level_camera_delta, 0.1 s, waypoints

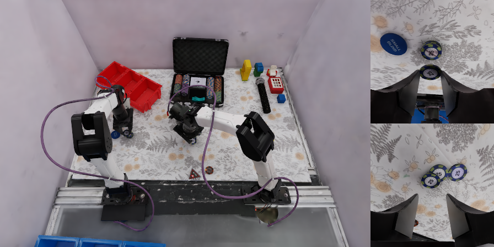R 18 883 450, -10 97 24, 67 -11 74, 49. L -308 875 483, -3 100 5, 100 2 9, 38. Camera 935, -2 86 51, 100 2 0

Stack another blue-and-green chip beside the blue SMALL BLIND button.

R501499501501499499501 L501500504501500499489
